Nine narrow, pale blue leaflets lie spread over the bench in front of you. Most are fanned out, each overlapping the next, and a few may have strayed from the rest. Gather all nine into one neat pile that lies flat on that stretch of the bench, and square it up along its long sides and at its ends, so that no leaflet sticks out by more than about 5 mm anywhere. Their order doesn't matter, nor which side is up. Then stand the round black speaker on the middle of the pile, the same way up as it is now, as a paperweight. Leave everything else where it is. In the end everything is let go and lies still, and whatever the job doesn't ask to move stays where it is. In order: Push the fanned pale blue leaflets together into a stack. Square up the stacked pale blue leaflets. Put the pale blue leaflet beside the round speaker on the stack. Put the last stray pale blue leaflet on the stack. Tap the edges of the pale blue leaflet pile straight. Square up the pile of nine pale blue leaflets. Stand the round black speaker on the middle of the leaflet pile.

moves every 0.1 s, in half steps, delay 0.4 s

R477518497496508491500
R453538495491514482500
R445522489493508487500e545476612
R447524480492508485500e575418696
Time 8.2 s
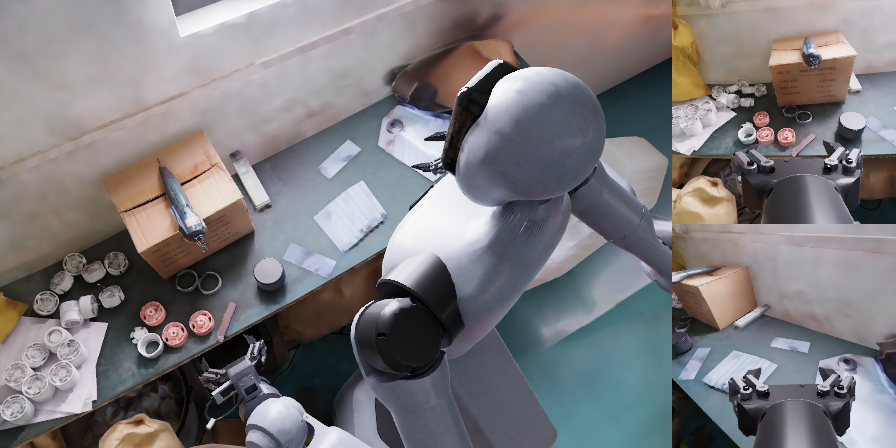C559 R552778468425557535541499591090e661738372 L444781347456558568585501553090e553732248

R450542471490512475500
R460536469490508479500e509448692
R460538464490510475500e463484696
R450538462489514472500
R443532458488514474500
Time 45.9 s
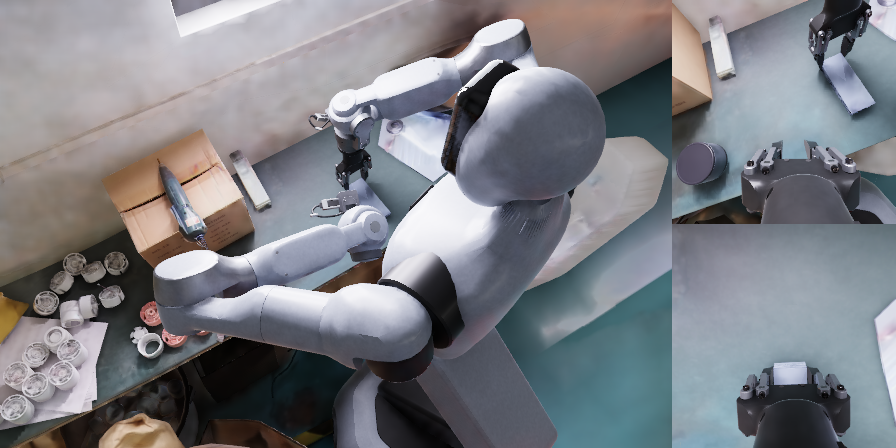C559 R516816469508600502584492554050e594712481 L502804420485589544598506521035e440713341

R533502452509498504500 L460498473504494497510
R535506444507496504500 L461500471503494499507
R534506441504496504500 L468500475504496497509
R538504441506498505500 L468498475502496496508
R535506444504498504500 L470498476501494498505e503498445
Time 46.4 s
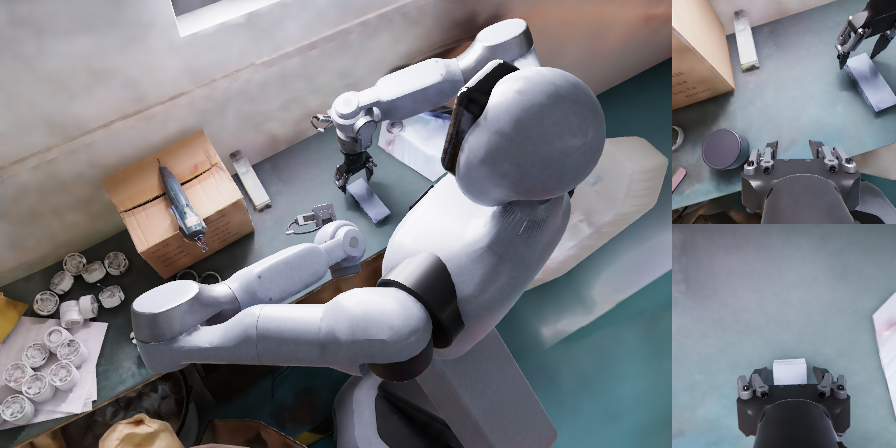C559 R517816467507600504584492553074e596712481 L491804413485588546596502527052e437709325

R533506443506498505500 L470498480504496497509e505500445
R538506441509498504500 L471500477503496495508
R538506441505496503500 L470500479501494498505
R519502467502498501488 L472498480503494499507
R505498489500500500488 L470498479504496497506
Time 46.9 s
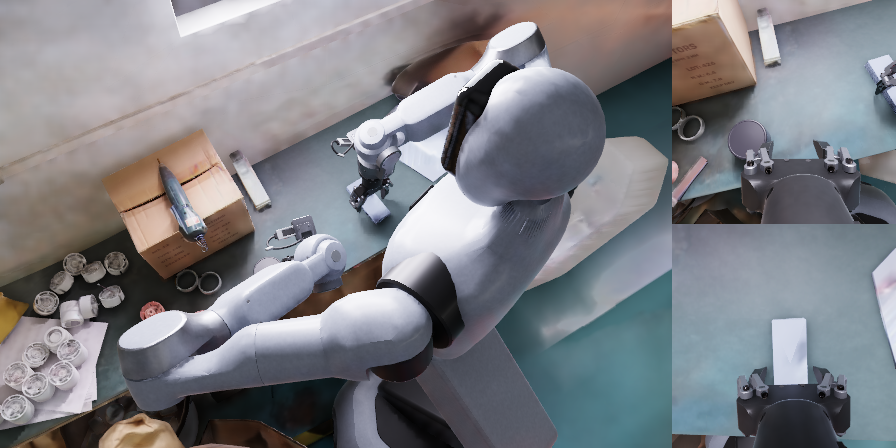C559 R526817454502599511584492553074e603713480 L481803408485587548595499532064e436706311

R498498499500500500474 L463498475502494496510
R498496499500500500480 L463500475502494496507e515494443
R498498499500500500487e491484504 L466500479503496499508e514498449
R498500499500500500495e490482506 L473500482501496498505
R498498499500498500525 L480500486501496498505
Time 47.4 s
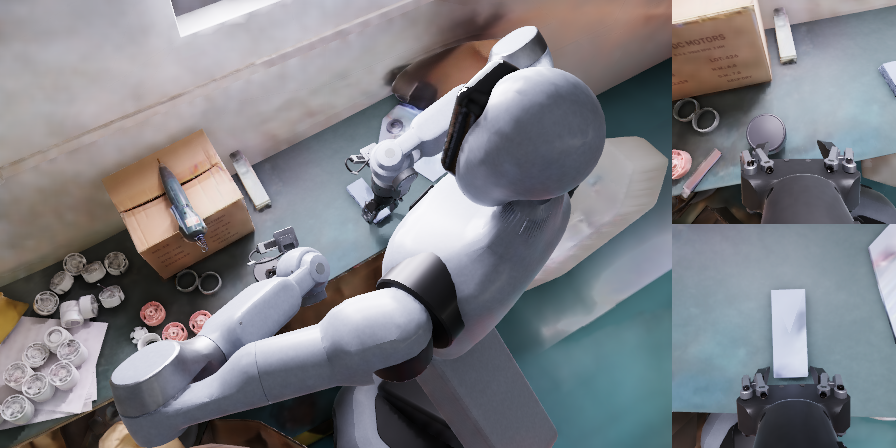C559 R531818446500599515584492554061e604715479 L473803402485586549593495536076e438703298

R498498499499498502525 L479500488503496499500
R500482500501500503526 L486500493
R501468498502500501513 L492500494
R499466497502500501506e495472506 L496500496
R497480501e492474507 L497500496
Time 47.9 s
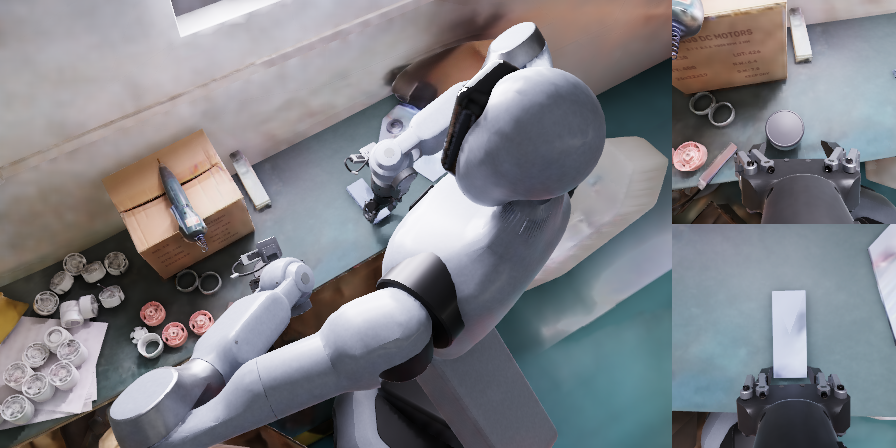C559 R531817446500599515584492554063e603712480 L466803398485585550592493539086e440701288

R499486502500498500509 L499500497
R501484498500500500509 L498500499
R500482500500500500506 L496500498
R500484500
R499486502 L497500496500498500500
